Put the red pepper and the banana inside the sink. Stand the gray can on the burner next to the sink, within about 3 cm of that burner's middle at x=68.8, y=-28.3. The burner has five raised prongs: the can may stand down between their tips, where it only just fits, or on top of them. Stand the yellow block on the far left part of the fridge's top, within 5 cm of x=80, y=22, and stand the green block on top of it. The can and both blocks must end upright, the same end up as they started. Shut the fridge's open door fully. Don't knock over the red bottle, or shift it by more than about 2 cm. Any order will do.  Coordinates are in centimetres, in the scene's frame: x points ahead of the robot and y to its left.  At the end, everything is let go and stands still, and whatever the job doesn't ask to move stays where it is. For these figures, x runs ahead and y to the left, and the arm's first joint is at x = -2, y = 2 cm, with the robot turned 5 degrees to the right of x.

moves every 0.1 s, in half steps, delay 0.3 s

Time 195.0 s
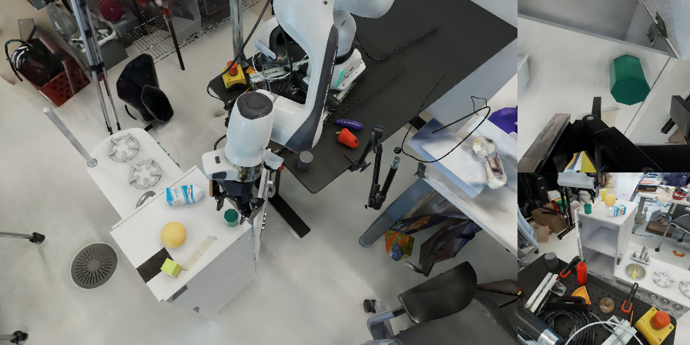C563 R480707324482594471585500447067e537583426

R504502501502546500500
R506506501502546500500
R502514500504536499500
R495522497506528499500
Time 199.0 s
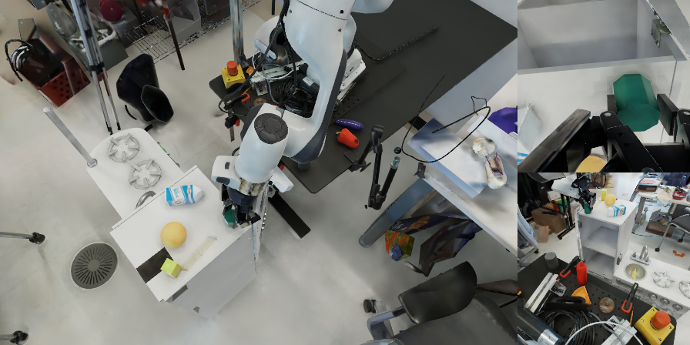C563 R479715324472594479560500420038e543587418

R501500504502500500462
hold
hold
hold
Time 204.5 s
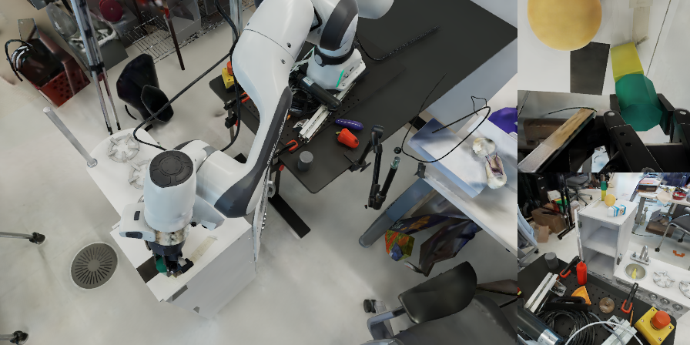C563 R443700290478594474575500433038e522616405

R500510500500500502523
R500510500500500500523
R500508500500500500515
R500504498500500500505
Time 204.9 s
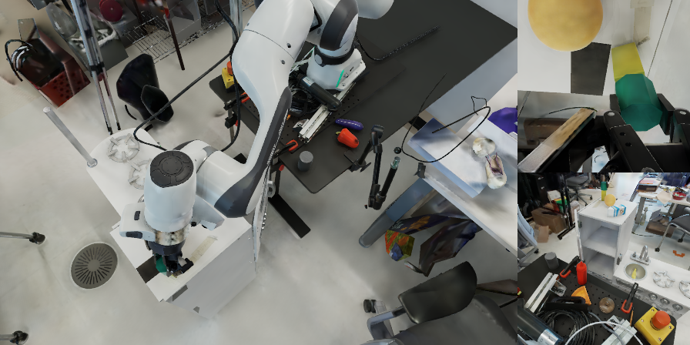C563 R443700290477594474575500433042e522616405

hold
hold
hold
hold
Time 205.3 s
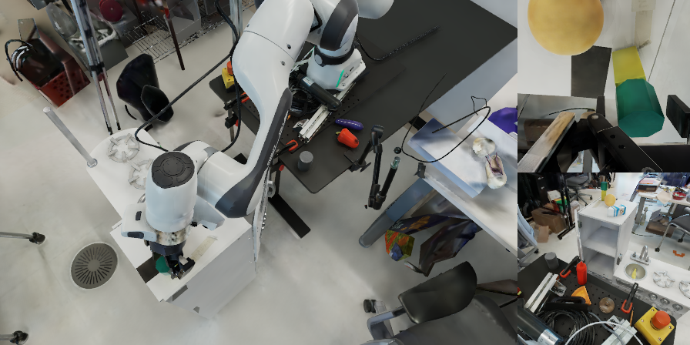C563 R443701290477594474575500433060e523614405

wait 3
R505476503
R509450509
R531420534
R552396559
R589416603505504495500
R618442637509506493500
R637474663511506490500
R647492676513506490500
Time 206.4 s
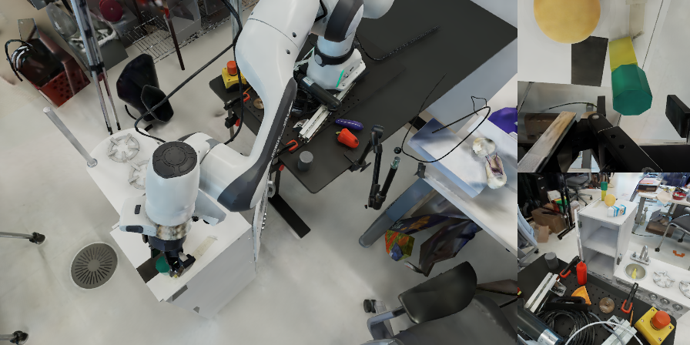C563 R446691292476593473575500434060e526607409

R650504685513506490460
R650504685513506490460
R650498681509506493460
R647492676507506495460
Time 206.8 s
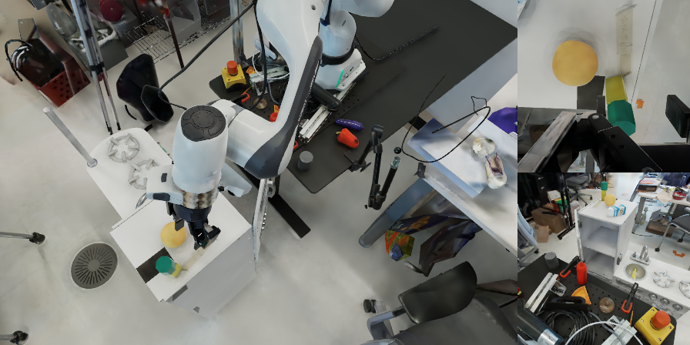C563 R463688309480595478573499431057e535589420

R647494672507506495465
R646500668505504495475
R643514660505504495485
R640526653505506495495
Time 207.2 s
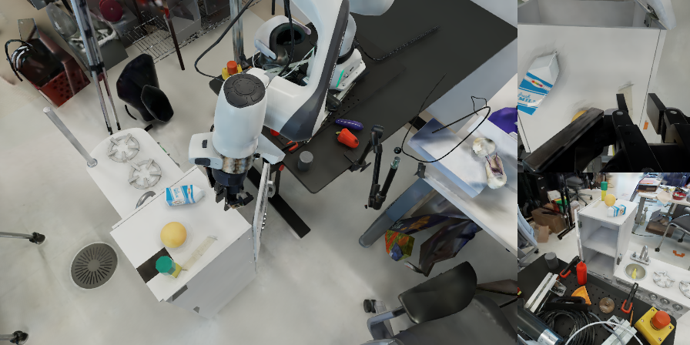C563 R482690331484597483570500429015e544576435

R628558624504518497500
R616586595502532498500
R583608559500536500500
R553618533500536502500
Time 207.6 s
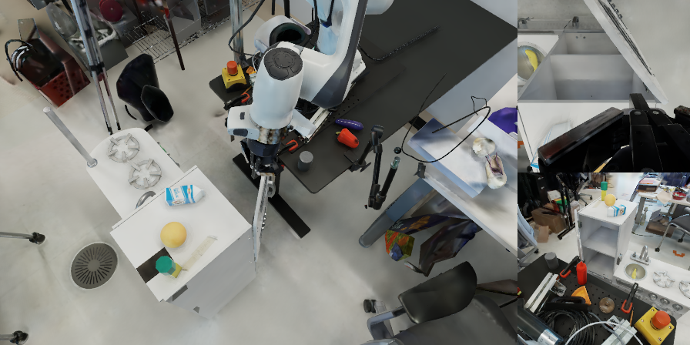C563 R501695351487598488567500425000e550570448

R494592517500520502500
R449566511500504502500
R412534508500494502500
R388512509501488504500
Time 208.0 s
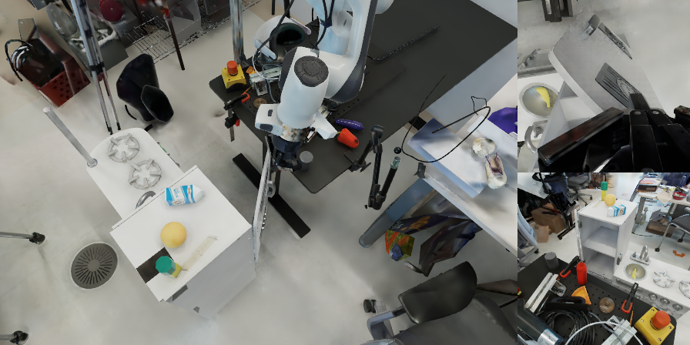C563 R511711360486599491553500415000e550570447

R383498502500484502500
R382494496500482502500
R385496483500480502500
R388498475500480502500
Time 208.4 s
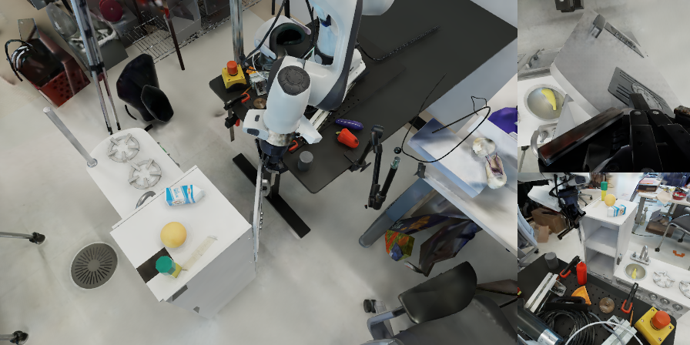C563 R499716362486599491554500416000e546573442

R405500467500482500500
R418502463502484500500
R441502464502486498500
R457502467504488497500
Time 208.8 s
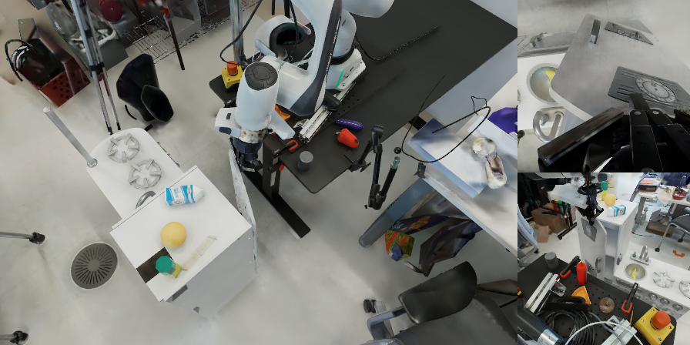C563 R482716362485598489560500420000e541575439

R468502472504490497500
R474500473504490497500
R476498475503492495500
R477498477503492495500
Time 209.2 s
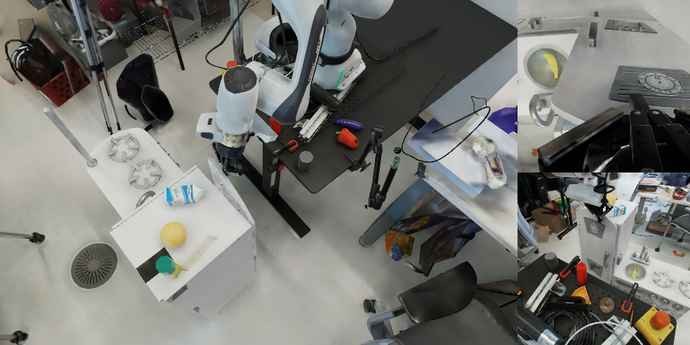C563 R474716358485598487564500423000e537578435

R483496482505492495500
R490496487505494495500
R497496490503494495500
R499494490504496497500
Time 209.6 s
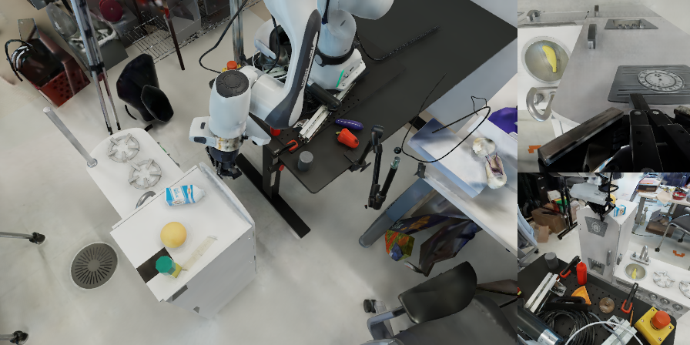C563 R470716356485598487565500424000e535579434

R499494490
R499494490
R499494490
R497496492
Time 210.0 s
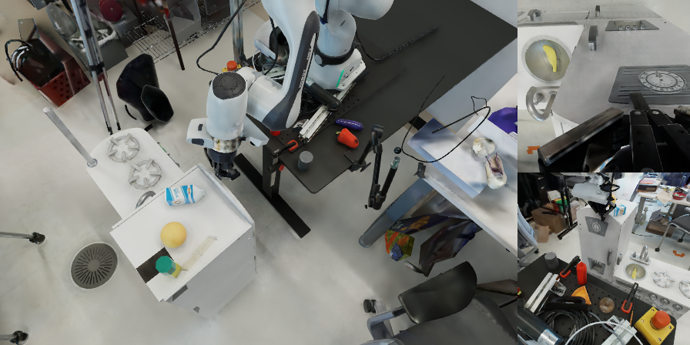C563 R470717355486598488565500424000e535580433

R497496492
R495496495
R495496495
R495496495
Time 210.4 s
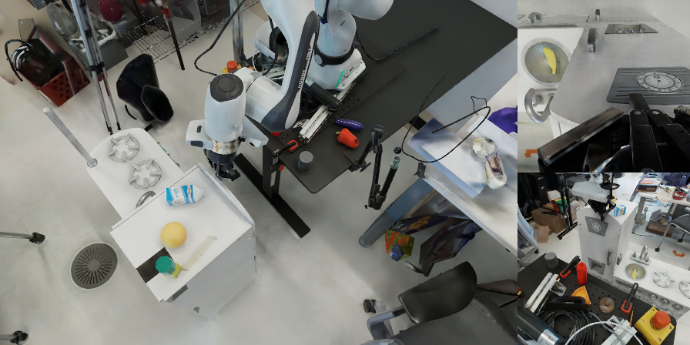C563 R470716355487599489566500425000e534580433

R514490510
R532484526
R561478546500488498540
R590472568503480495540
R610470582509460489540
R617470589514446482540
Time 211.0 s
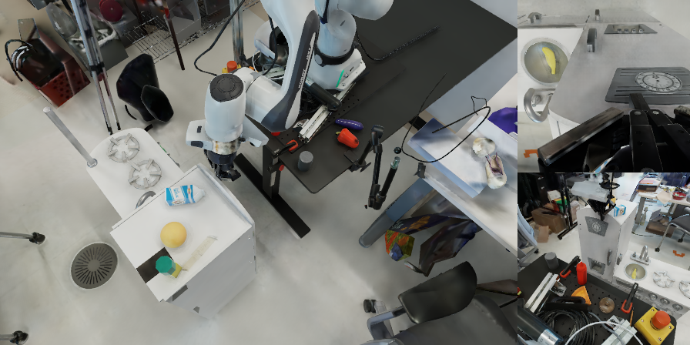C563 R471716355488599489568500426004e535579435

R615472589517436477540
R606476584517432476540
R606482582515430476532
R608490582515430476522
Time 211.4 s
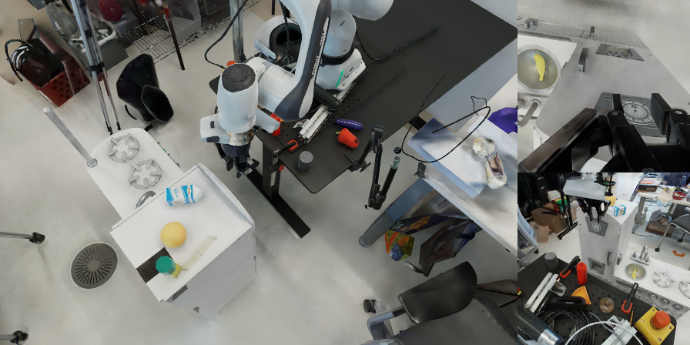C563 R483713361495600492581500441038e539575440

R628498592502430473512
R647504603492432471500
R661510615486434470500
R666512625482434472500
